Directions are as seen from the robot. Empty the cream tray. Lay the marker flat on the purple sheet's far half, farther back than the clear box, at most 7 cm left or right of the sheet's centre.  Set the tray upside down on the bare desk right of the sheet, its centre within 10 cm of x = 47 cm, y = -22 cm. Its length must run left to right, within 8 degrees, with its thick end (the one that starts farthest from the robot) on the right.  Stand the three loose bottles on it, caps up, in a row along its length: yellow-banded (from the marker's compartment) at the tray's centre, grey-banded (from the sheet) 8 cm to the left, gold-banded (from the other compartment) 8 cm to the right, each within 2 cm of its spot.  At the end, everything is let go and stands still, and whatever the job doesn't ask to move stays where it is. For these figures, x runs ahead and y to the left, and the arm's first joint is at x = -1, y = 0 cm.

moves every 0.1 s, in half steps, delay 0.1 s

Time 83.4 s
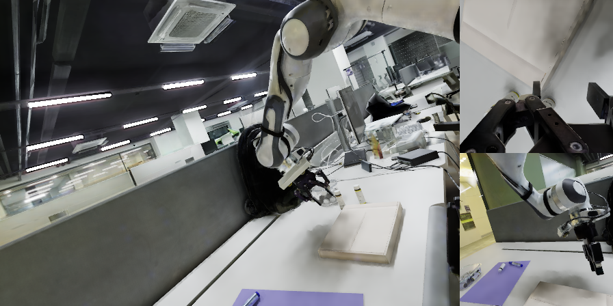C503 R563588463540591488414541529051e572462377

R544468511503446534500
R543468514503446534500
R541470514501446535500
R537472517499448537500
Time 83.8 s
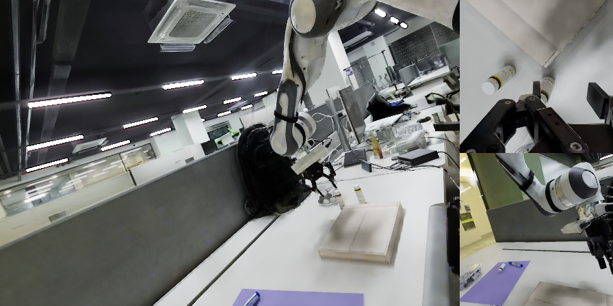C503 R570585469526597498404526508051e581454376

R536474518495448538500
R532478519495450536500
R521482511497462528500
R513496509499470521500
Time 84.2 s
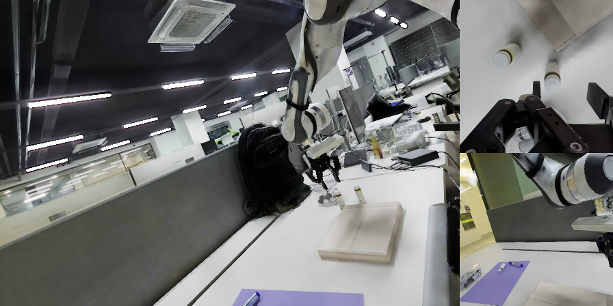C503 R577582474509600500401509486051e591452377

R503506505500478515500
R498514507499480513500
R498518507501484510500
R498522509500488508500
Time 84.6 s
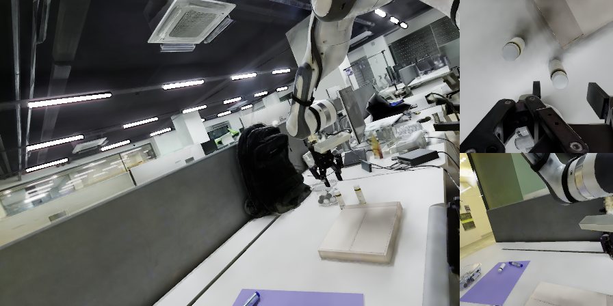C503 R579582475503600499403503478051e596452377

R498526509502490506500
R496526507502492506500
R494528508502492506500
R493522506502494506500
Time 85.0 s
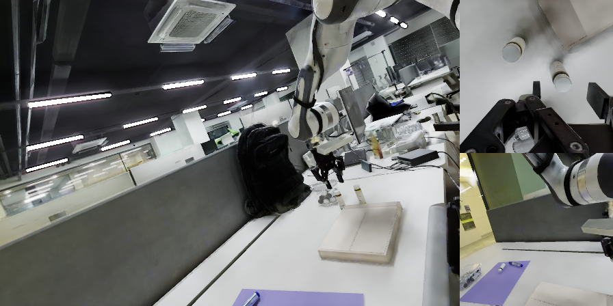C503 R579584475502600499403501476051e597453379

R494516508503494503500
R494510508503494503500
R496506507503494503500
R496504507501494504500
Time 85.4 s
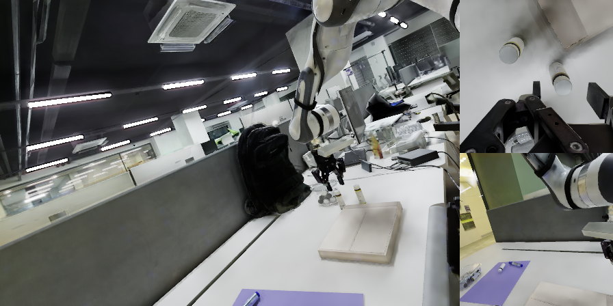C503 R579586475501600499403501476051e597454379

R495504505501494504500
R495504505501494504500
R497504505
R501504502
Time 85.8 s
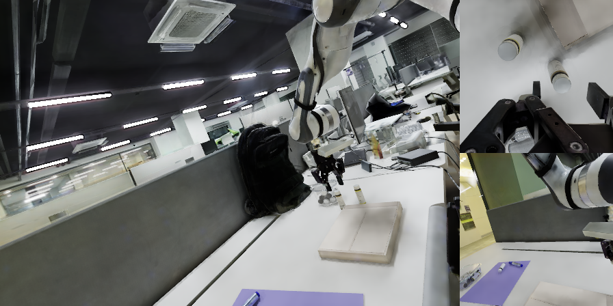C503 R579586476500600500404500474051e597454380

hold
hold
hold
hold
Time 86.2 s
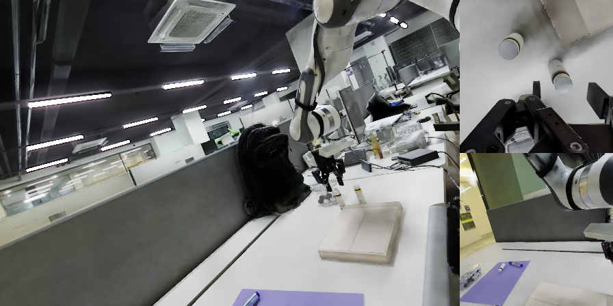C503 R579587476499600500404499473051e597455380

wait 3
R498522501
R497546503
R497562503
R497570505
R497556505
R498538507
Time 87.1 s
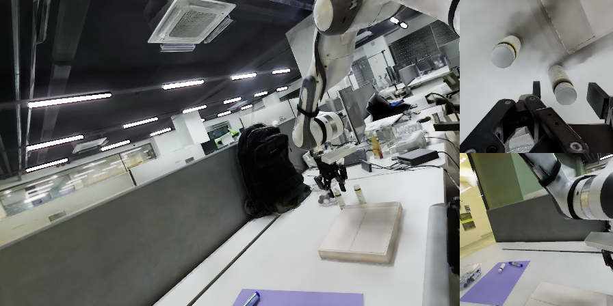C503 R578595476499600499404499473051e597458383

R498518507
R500506506
R499500504
hold
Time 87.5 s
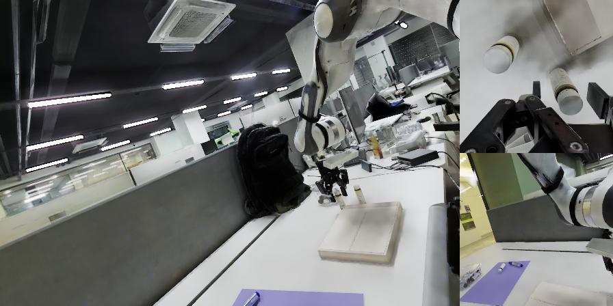C503 R578598476499600499404499473051e597461385

R501500502501500498460
R500502500501500498460
R502502499501500498460
R504502499499500498462
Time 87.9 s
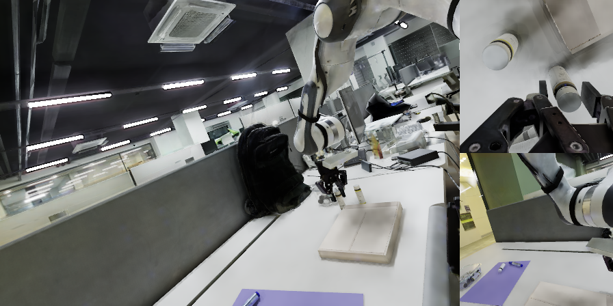C503 R578598477499600500404499473034e597461385

R504502499499502498471
R504502499499502498476
R504502499499502498476
R504502499499502498476
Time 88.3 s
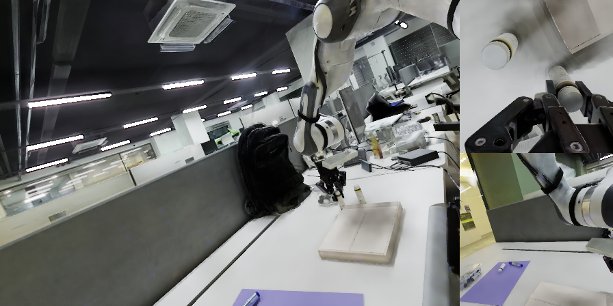C503 R578598477499600500404499472024e596461385

R504502499
R504502499
R504502499
R504502499
R505482497
R505462495
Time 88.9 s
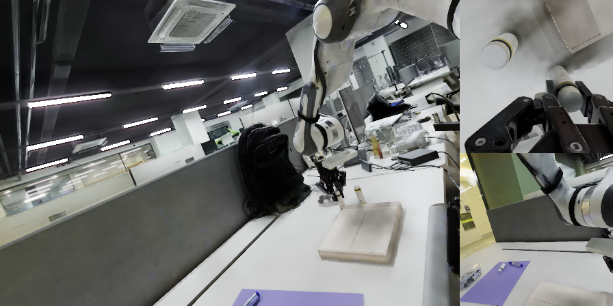C503 R578598477499600500404499473024e596461384

R503436489
R501408481
R503398454
R504398429
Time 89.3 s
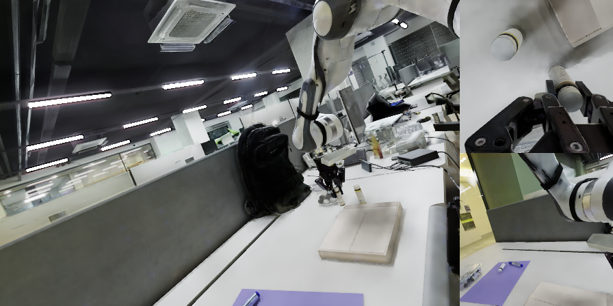C503 R579593478500600501404500473024e596458383

R507414399
R509430382
R510448369
R509458367
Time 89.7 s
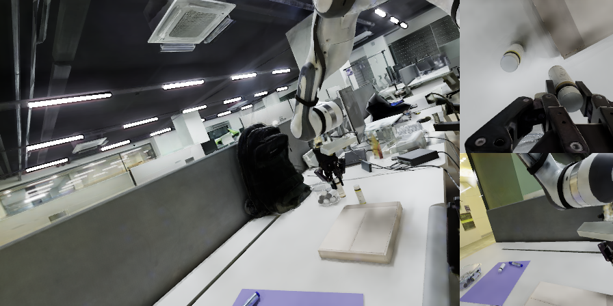C503 R580584470501600500404501473024e597449375

R508470370
R506476372
R506486379
R504492387
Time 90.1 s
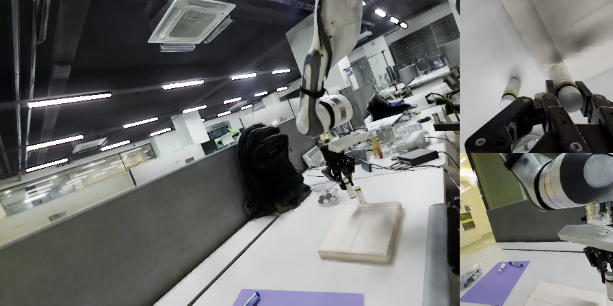C503 R582582455501600499404501473024e598442367

R501494407
R497502433
R492508454
R490512470
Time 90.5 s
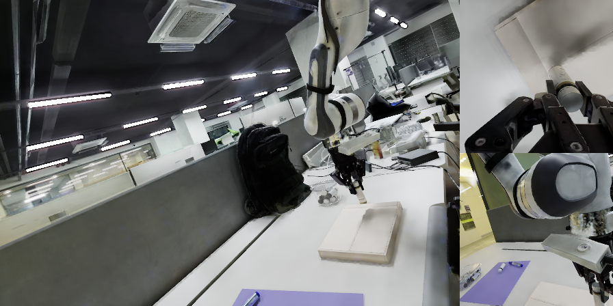C503 R584585444501600499404501473024e598438363

R490512478
R490510484
R489512488
R489514490
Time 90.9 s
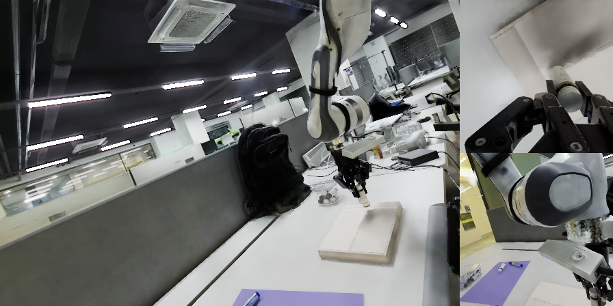C503 R584587442501600499404501473024e598438363

R489516490
R490516492
R490512492
R490506494
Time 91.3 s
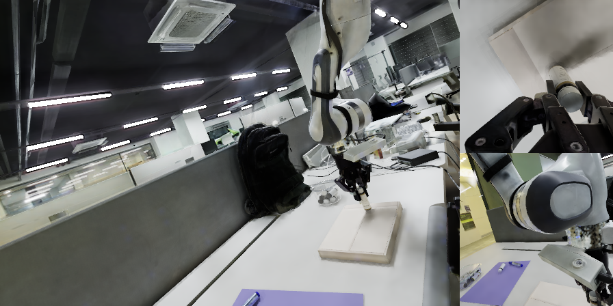C503 R584590442501600499404501473024e598440365

R488500495
R488496495
R489494497
R491494496
R490494494
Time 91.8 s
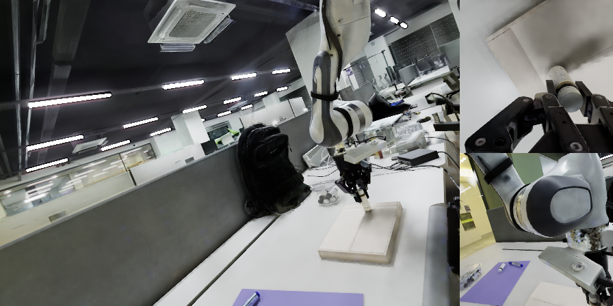C503 R584591442501600499404501473024e598440365

R492494494
R494494493
R498494494
R501494496
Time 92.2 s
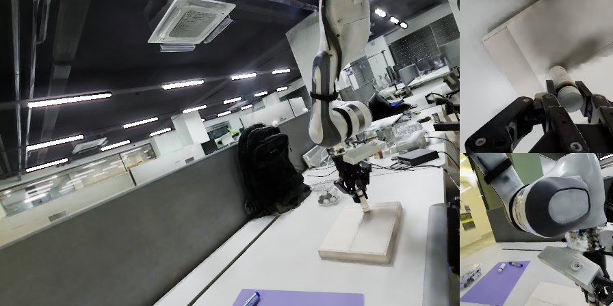C503 R582591441500600500404500473024e598440365

R503494495
R501494498
R501494498
R502496499
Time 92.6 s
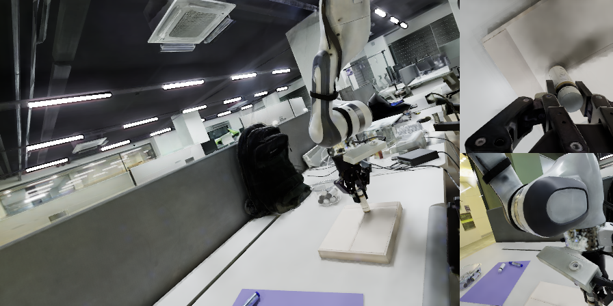C503 R582591441500600500404500473024e598440365

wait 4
R500510506
R497516511
R494520510
R494524510
R497524511
